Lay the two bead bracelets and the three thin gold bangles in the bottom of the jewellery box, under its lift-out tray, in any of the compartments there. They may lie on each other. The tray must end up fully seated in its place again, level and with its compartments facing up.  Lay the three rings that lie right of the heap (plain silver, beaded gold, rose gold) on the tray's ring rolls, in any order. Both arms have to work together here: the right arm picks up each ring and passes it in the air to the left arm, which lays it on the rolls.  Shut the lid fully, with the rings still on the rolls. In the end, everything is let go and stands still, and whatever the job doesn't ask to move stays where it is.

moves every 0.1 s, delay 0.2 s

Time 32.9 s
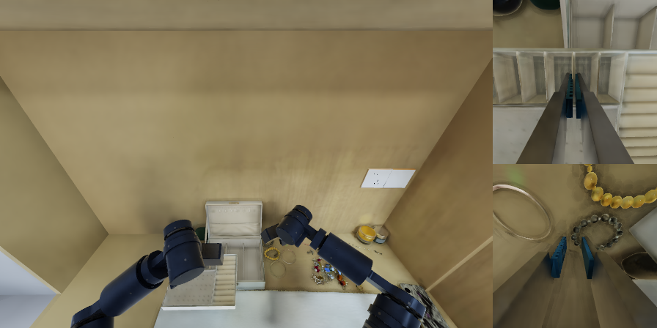C532 R533679374481591538410499457020e587618288 L465661332500597526600500501003e418627284 E500532

hold
hold
R500501500e500500499
R500504500e499500499
R500505500e499500499
R500502500e499500499
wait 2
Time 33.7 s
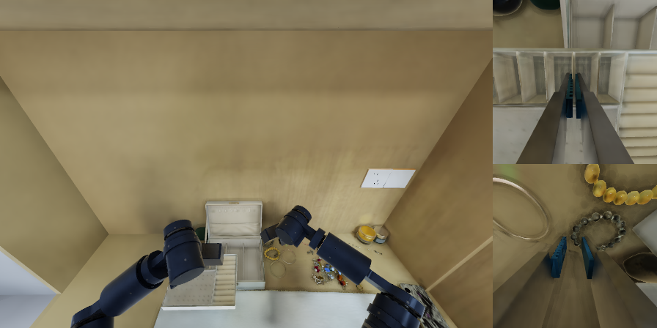C532 R533679374481590538410500457020e587618288 L465661332500597526600500501003e418627284 E500532

hold
hold
R501501500
R501502499
R501502499
R501502499
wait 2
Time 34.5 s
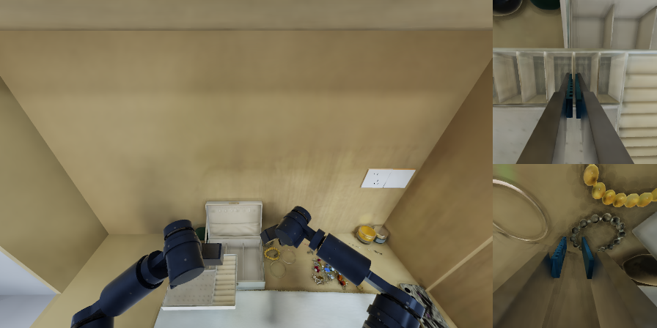C532 R532680374481590538410500457020e587618288 L465661332500597526600500501003e418627284 E500532

hold
hold
R500500500500500500480
R500500500500500500480
R500501498500500500494
R500499499500500500494
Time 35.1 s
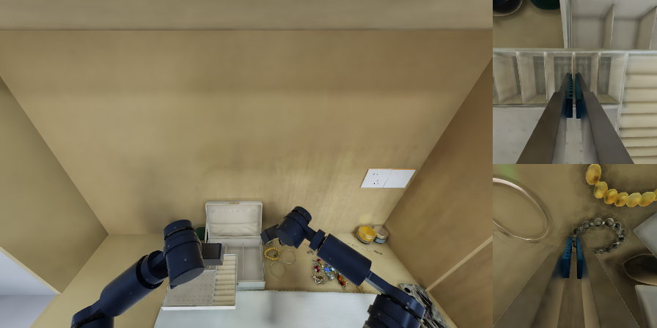C532 R533680374481590539410500457006e587618288 L465661332500597526600500501003e418627284 E500532

R501499500500500500494
hold
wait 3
R501498499499499500494e501499501
R502492496498494499494e505498503
R505484492498488499494e511497506
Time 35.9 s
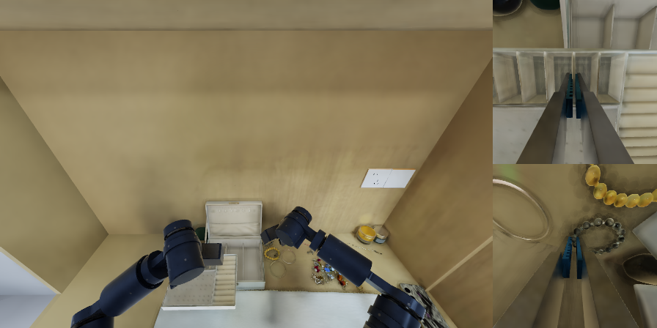C532 R533680373481591538410500456006e588618288 L465661332500597526600500501003e418627284 E500532

R507477488497483499494e516496507
R508474484497480499494e518495508
R508471483499479499494e518495508
R508473483499480499494e517494507
R507478486499483500494e513495506
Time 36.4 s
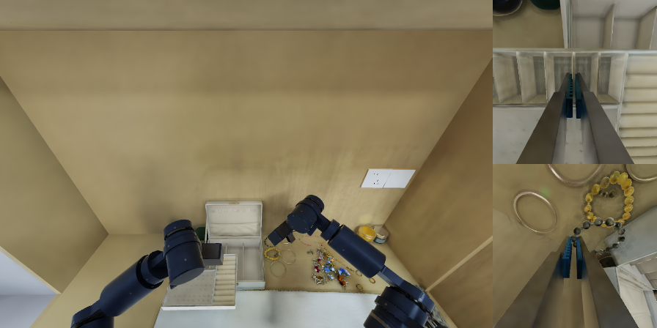C532 R536668366473593526430499428006e594617291 L465661332500597526600500501003e418627284 E500532

R504486491500490500494e508497503
R502495496500497500494e503499501
hold
hold
hold
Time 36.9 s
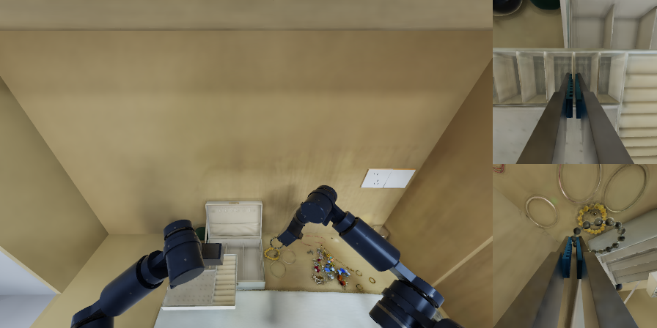C532 R538662361469593521443499418006e598615293 L465661332500597526600500501003e418627284 E500532

hold
R496500498500497500494e498499501
R485502492500490500494e493497501
R472503484499482500494e487495502
R462503477499476501494e482493503
R457502472500472502494e480493502
R456501468500471502494e478492501
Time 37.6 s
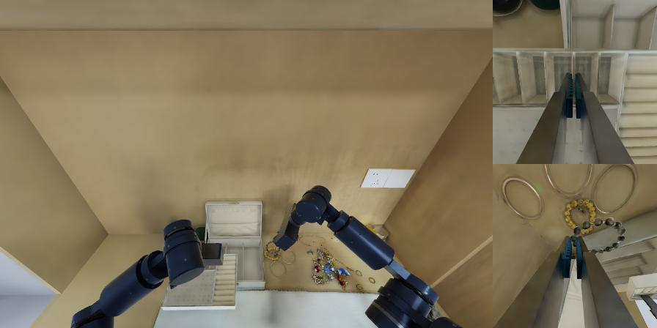C532 R528663355465593511466499406006e594613294 L465661332500597526600500501003e418627284 E500532

R458499469500472503494e478492501
R464499472501475504494e481493500
R472498477501482503494e486495499
R484499486500489502494e491496500
R494499495500496501494e496498500
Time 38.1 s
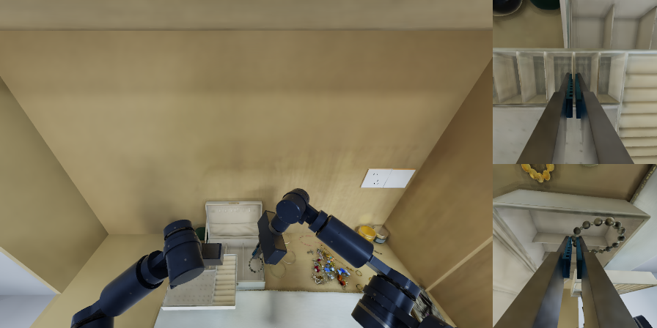C532 R508663340459591494515500401006e585610294 L465661332500597526600500501003e418627284 E500532

R498499499
hold
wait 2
R500515500e499504497
R501544500e498512490
R502548499e498513489
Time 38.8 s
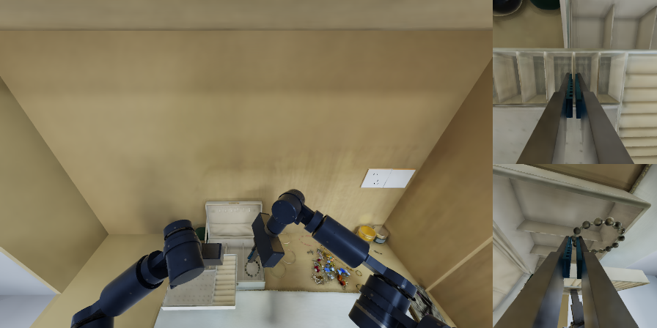C532 R506665339458590493518501402006e583610293 L465661332500597526600500501003e418627284 E500532

R501523498e499506495
R500504500
hold
hold
hold
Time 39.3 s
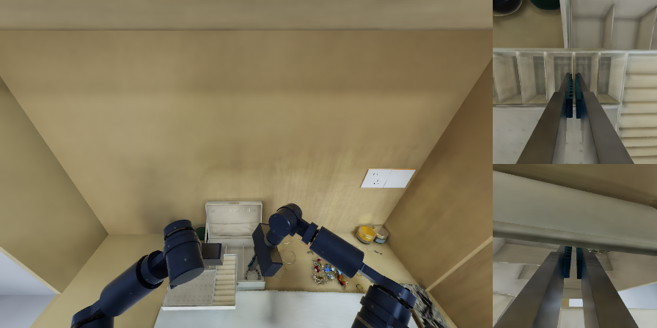C532 R507678338458591492518500402006e582613291 L465661332500597526600500501003e418627284 E500532

hold
R500499500500500500514
R500499500500500500513
R500499500500500500505
hold
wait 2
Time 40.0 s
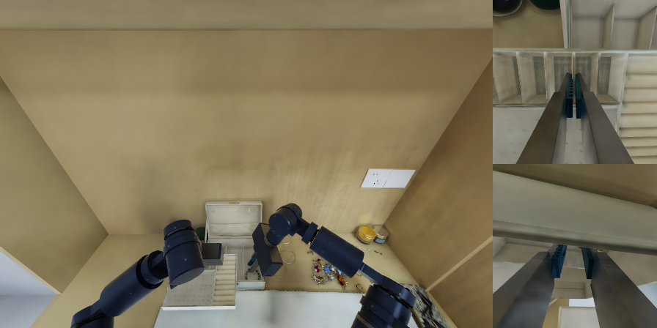C532 R507678338458591492518500402019e583613292 L465661332500597526600500501003e418627284 E500532

R503483501e504497504
R512453502e512491511
R515450502e513490512
R508476502e506495506
R502496501
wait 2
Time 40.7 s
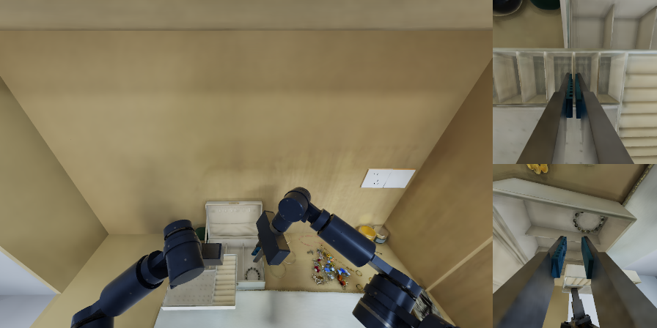C532 R511662339458591493519501402019e587610294 L465661332500597526600500501003e418627284 E500532

hold
R502499502500503500500e501501500
R508499508500509499500e505503499
R515500515500516498500e509505498
R520499521500521499500e513507497
R523497523500524500500e515508497
R525496523500525500500e515508496
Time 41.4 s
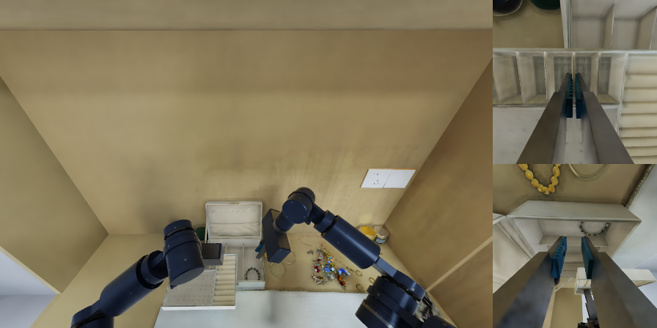C532 R516661345459591502496500400019e590612294 L465661332500597526600500501003e418627284 E500532

R523496521501523500500e514508496
R519496516501518501500e512506496
R512498509501510501500e508504497
R505499503500504500500e503501499
hold
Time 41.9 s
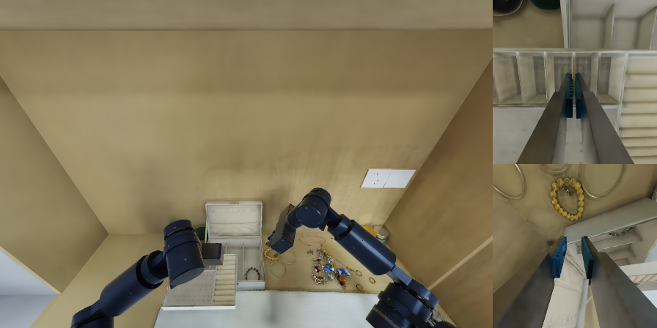C532 R527659355461591517460500408019e596616292 L465661332500597526600500501003e418627284 E500532

hold
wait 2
R502506502500504500500e499502498
R508520505498513498500e497507493
R515534507496522496500e494510490
R518539507497526495500e493512487
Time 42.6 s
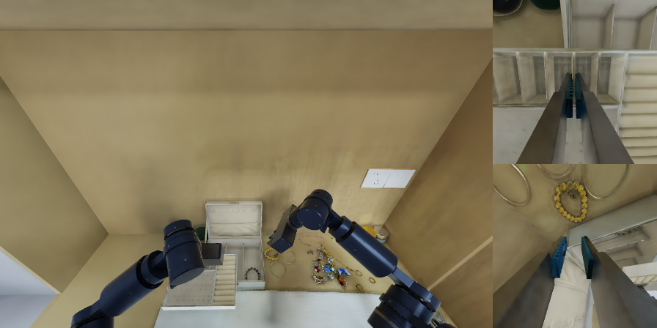C532 R529663356465591520450499414019e596618290 L465661332500597526600500501003e418627284 E500532

R516535504498523496500e494511487
R510522502499514497500e496507492
R504508501500505499500e498502497
hold
hold
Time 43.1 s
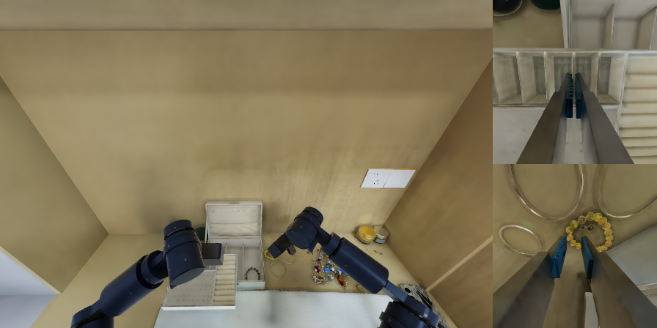C532 R535677358478594526424500435019e594623285 L465661332500597526600500501003e418627284 E500532

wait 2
R491502492e494502497
R473507477e485506489
R470507475e483506488
R485503488e491502495
R497501498
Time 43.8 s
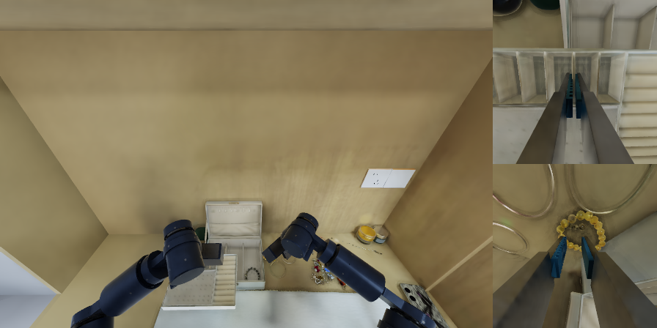C532 R527679352477594527424500435019e591624283 L465661332500597526600500501003e418627284 E500532

hold
hold
hold
R501496500e500498502
R501488500e501496505
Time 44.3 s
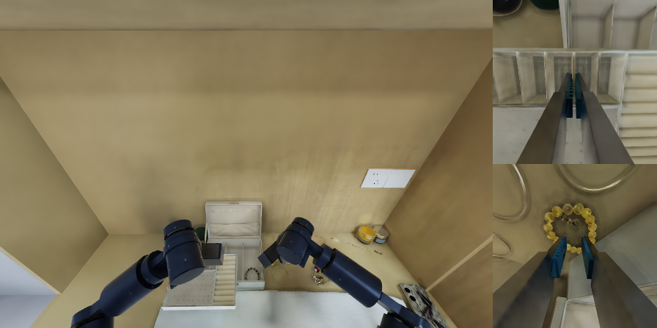C532 R526679351477594527424500435019e589625282 L465661332500597526600500501003e418627284 E500532

R500487500e500495506
R500493500e499497503
hold
hold
hold
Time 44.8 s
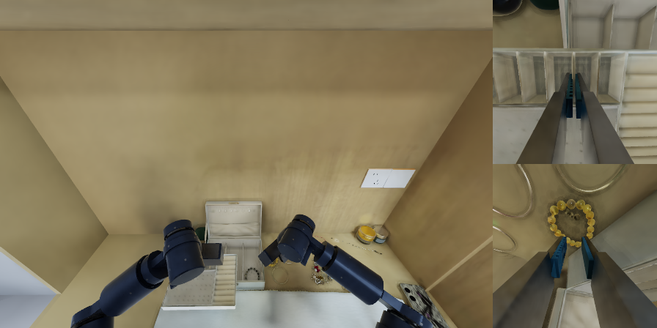C532 R526676351477594526424500435019e589624283 L465661332500597526600500501003e418627284 E500532

hold
R500500500499499499500e499498501
R500501501499495499500e499497503
R501502501499491498500e501496505
R502502501499488497500e501493507
R502502502499485498500e501492509
R503502503498482498500e501490510
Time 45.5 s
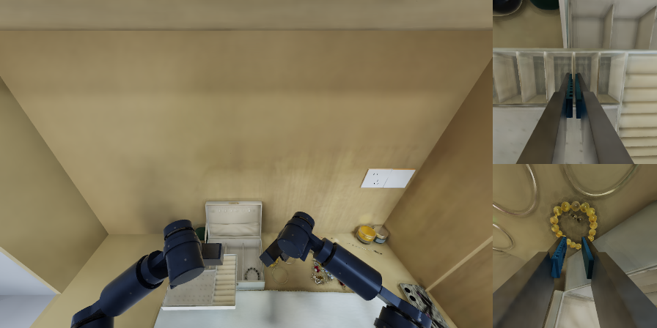C532 R527677351477595522433501426019e589622285 L465661332500597526600500501003e418627284 E500532

R503500503498481498500e500488512
R502498503498480499500e500487512
R501498503498479501500e500487511
R500496503499480502500e500488511
R500495502500482502500e501488510
